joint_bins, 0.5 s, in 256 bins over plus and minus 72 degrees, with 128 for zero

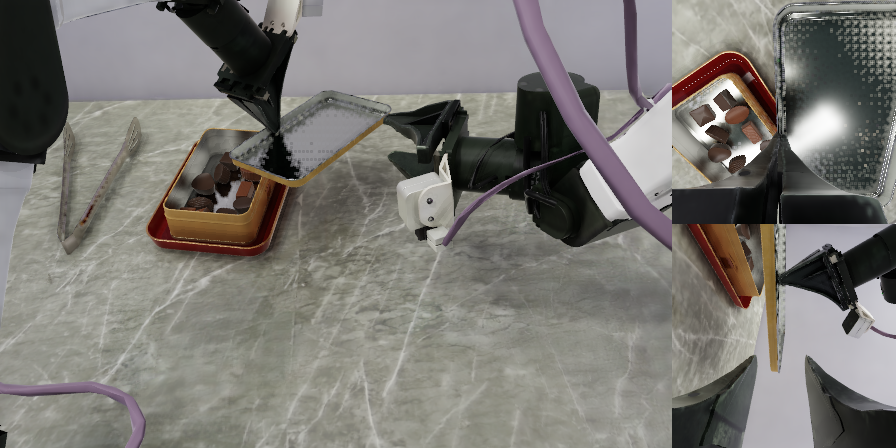R joints 21 107 41 52 -45 -98, 394 -46 148, 38 91 -17, 8 15 99, 45. L joints -19 129 117 -48 17 13, 487 100 126, 34 -42 -84, -62 -77 13, 2. Camera -138 12 516, 73 2 -68, 0 -100 -2

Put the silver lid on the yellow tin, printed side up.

129 129 129 127 127 128 128 128 129 129 127 128 128 0
